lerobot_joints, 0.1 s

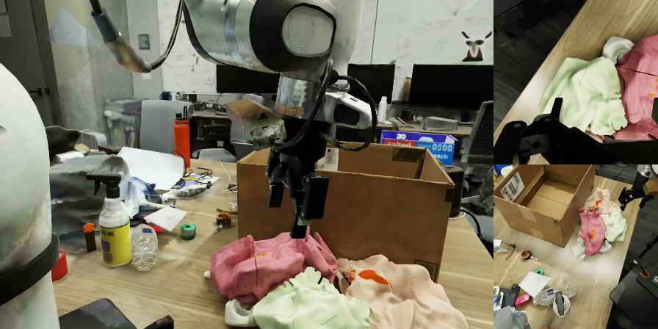R joints -2 -16 3 -157 13 138 18, 377 30 250, -4 15 -99, 47 88 11, 87. Camera 8 -257 469, 68 68 -27, 71 -71 0
{"j1.pos": -2.4, "j2.pos": -16.1, "j3.pos": 3.0, "j4.pos": -156.6, "j5.pos": 13.0, "j6.pos": 138.1, "j7.pos": 17.9, "grip.pos": 99}

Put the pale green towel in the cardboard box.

{"j1.pos": -4.8, "j2.pos": 0.7, "j3.pos": 6.8, "j4.pos": -153.6, "j5.pos": 4.1, "j6.pos": 154.2, "j7.pos": 38.3, "grip.pos": 100}
